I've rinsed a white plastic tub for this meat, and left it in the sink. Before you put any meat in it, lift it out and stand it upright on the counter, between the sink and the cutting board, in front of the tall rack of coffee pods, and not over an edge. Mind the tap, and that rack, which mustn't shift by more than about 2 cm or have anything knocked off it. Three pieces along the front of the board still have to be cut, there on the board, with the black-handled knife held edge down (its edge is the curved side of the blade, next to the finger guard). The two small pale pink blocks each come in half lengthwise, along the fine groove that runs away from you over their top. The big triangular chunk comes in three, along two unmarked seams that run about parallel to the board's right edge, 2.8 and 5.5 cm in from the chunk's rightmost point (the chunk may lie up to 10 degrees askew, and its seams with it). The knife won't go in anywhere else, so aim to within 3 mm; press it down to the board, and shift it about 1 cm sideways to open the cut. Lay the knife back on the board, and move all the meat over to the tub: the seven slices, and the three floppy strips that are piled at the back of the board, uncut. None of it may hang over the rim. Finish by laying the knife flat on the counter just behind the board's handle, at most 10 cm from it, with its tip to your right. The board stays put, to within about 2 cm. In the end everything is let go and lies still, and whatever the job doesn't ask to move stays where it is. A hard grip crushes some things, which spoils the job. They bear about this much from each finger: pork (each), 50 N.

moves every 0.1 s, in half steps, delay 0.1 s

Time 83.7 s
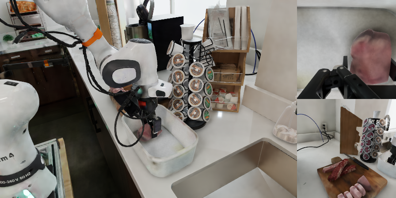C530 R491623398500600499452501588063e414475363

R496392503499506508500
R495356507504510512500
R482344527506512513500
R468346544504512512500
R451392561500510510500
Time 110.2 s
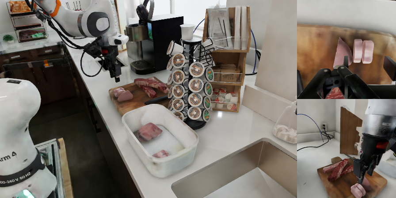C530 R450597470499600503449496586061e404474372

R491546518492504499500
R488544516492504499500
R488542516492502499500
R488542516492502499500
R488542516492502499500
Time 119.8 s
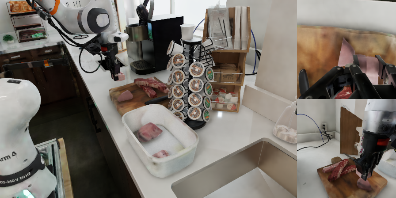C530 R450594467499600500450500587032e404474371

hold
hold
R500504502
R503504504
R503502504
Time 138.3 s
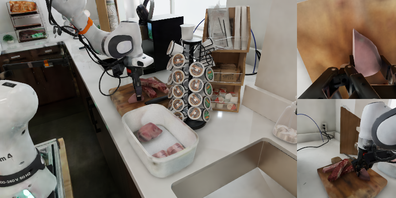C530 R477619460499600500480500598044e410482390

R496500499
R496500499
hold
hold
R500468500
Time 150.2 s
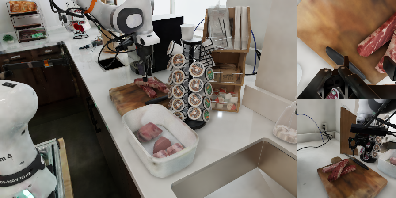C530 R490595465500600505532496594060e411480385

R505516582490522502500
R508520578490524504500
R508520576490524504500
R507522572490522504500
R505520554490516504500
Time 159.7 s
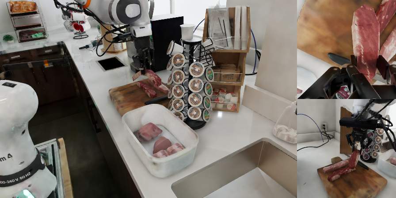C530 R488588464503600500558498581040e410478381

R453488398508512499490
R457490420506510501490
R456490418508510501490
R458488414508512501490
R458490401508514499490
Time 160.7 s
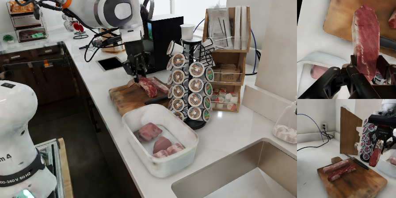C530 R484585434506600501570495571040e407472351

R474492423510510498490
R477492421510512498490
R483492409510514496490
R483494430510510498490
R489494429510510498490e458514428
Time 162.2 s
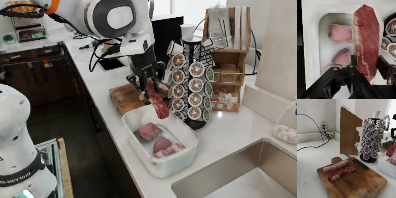C530 R497582397512599507585486550040e397475329

R550510458
R540538469502502498490e522492535
R528564483e530488550
R520586489500500500490
R509606492
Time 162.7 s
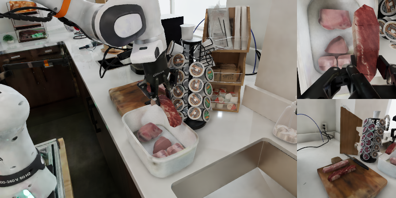C530 R506587390515599507587483546040e401474333

R501608496
R496590503
R493576507
R493562509502494502490
R491554508504494501490
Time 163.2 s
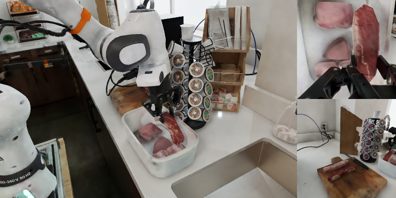C530 R508603389514599506588485545040e408473344

R491540506504496501490
R490536504
R491530506
R489528506504496501490
R488528504
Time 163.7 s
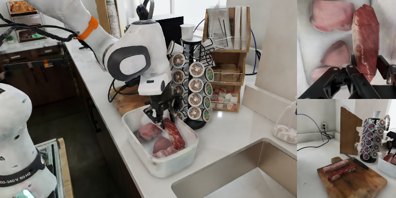C530 R508608389514599506588484545040e412473351

R486530502
R486530502
R484528503
R484522503
R482518501
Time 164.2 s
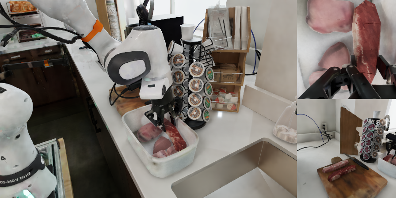C530 R509611389515599506588484545040e413473354

R482514501502496502514
R482512501502496502511
R482510503504496501511
R482510503504496501506
R484508503
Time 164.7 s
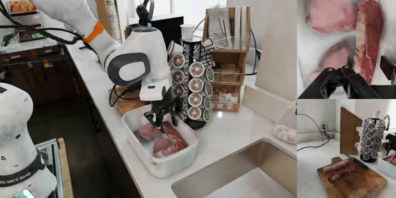C530 R508612389514599506587484546051e414474355

R488504502
R492500501
R496498503
R498496502
R498494502
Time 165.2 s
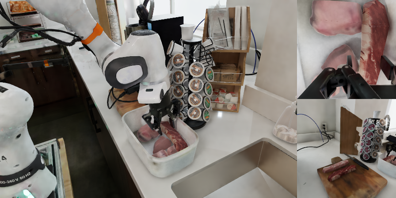C530 R507614389514599507587484547051e414473355

R500496502
hold
hold
hold
hold
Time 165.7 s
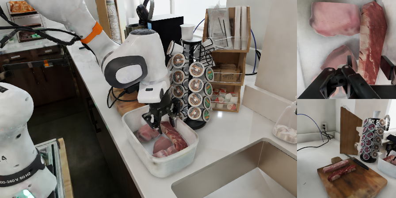C530 R507613390514599508587484547051e412473352

hold
R500466498
R500432498
R484396513
R468368525500504502500
R448392541
R435426549498506502500
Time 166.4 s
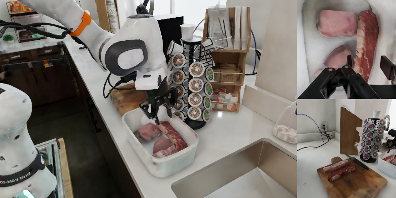C530 R503599394513599509586485549051e407473342

R427464550496506503500
R439490534494506503500
R441504536492506501500
R442506542490508502500
R438504553490508502500
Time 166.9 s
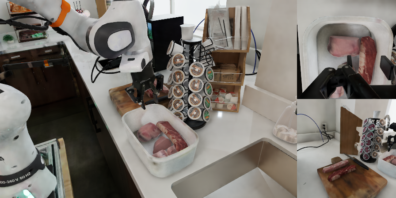C530 R491595404511599509586486549051e401473335

R448502545492506501500
R458502553492506501500
R465504560492508503500e507492543
R465506574493508505500
R476508565492508503500
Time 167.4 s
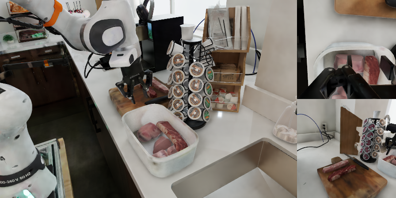C530 R481594416509599509586488549051e401473337

R489512571490508504500
R498514577490508504500
R504516590490508504500
R506516578488508504500
R511520581488508504500
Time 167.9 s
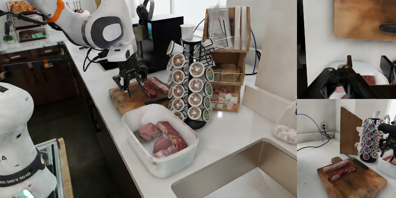C530 R478595430507599509587490549051e404472346

R516522587488508504500
R519522594488508504500
R517520580488508502500
R520522584488506502505
R522524588488506504505
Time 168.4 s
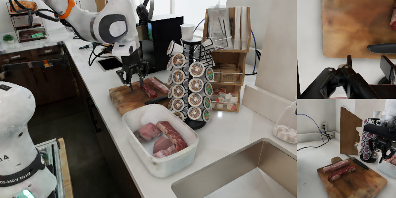C530 R479596444505600507587492548052e407473361

R524524597488506504500
R521524582488504504500
R522528586488504504500
R522530590488502504500
R522530600491502506500
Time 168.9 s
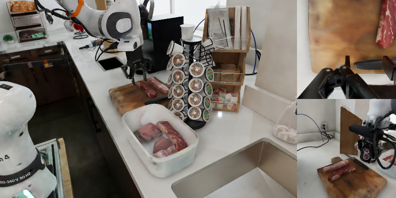C530 R482597459504600506588494546056e410476375

R520528586490502504500
R520534588490502504500
R518538586490502504500
R518540584491502506500
R515540579491500506500
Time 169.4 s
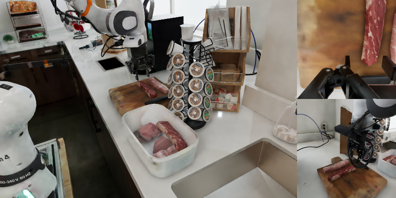C530 R485598473502600505589496546056e412481387

R514538561491500506500
R511544545493500505500
R509550531493502505500
R506552523493502505500
R503550520492502503500
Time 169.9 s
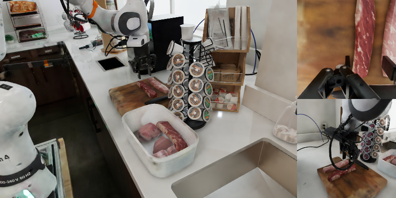C530 R486602481502600503589497546056e414486395

R501546518494500503500
R499544518495500505500
R499544518495502505500
R501544518
R500540514
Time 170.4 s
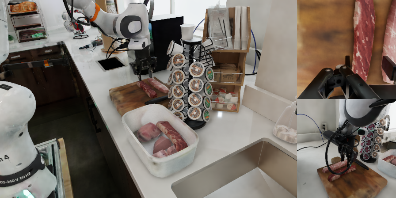C530 R487605483501600502589498546056e415488398

R500536512
R500532510
R499528508
R497528509
R497528507
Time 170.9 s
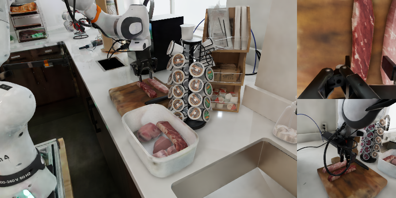C530 R487607484501600502589498546056e416490400

R497526505
R499518504
R500508502
hold
R498494500
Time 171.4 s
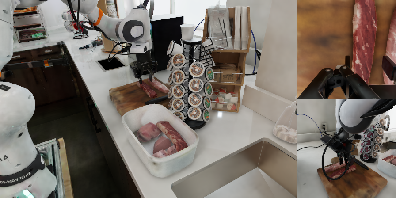C530 R487611484500600500589500546056e417492402

R498494498
R498496498
R497498496
R497498496
R497498496
R495498497
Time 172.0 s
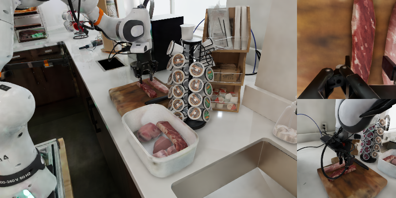C530 R487610485500600500589500545056e417492402

R495498497
R495498497
R498514498
R500530500
R500540500
R504548501
R509554505
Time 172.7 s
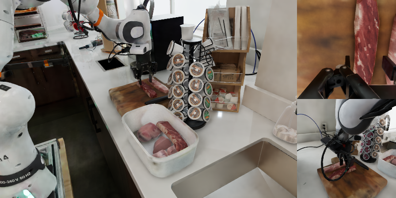C530 R486613484498600499589502545056e417493403

R511554506
R511542506
R509530507
R509518507
R509512509504498497500
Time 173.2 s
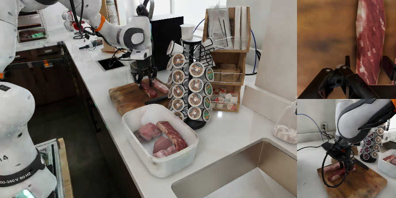C530 R486618484498600499590502544056e418495405

R509510509504498497460
R509510507504498497460
R509512505504498497460
R504512501502496498460
R500512500500496500461
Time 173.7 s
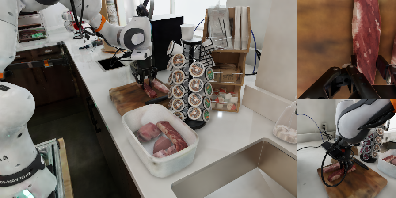C530 R487618485500600500590500544039e418495405

R500512500500496500461
R500512500500498500461
R500512500
R500512500
R500512500
R500512500
R500486500
R500460500
R499420496
R497382492
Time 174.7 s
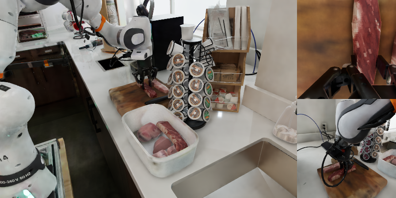C530 R487617485500600501590500544039e418493403

R486354474
R479342455
R473360444
R466384437
R471424446
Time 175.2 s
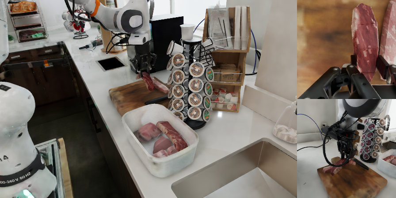C530 R485596482499600503589500546039e415487395

R477454457496504499490
R485474468493504497490
R492482475493504497490
R495480481495504497490
R497478484495504497490
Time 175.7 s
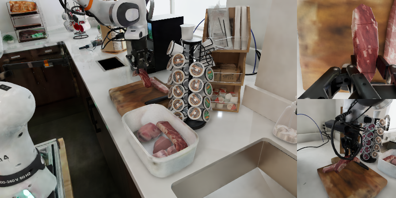C530 R483593479499600502588500547039e413483390

R498476486
R496480488
R497488492
R497496496
hold
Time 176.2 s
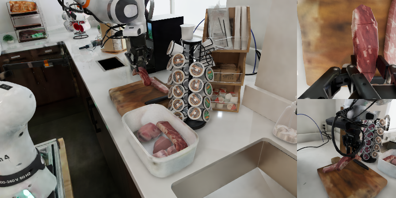C530 R483589477500600501589500545039e412481388

R500506502
R502506502
R503504504
R503502504
R505502505
R505502505
R505502505
R505502505
R507500479
R507498452
R508496424
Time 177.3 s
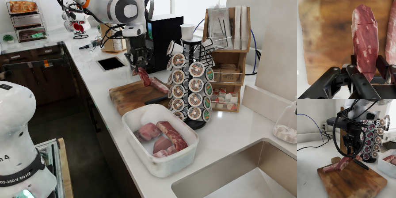C530 R483590475500600499589500545039e412481386

R505490402
R501484392
R494482414506496501490
R492482412506494501490
R490484411506492501490
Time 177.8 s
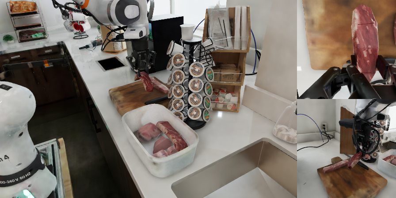C530 R486589459500600497590501543039e411477378

R492486402506492501490
R493488418508494501490
R495488416508494501490
R494486412508494501490
R495486404506494499490
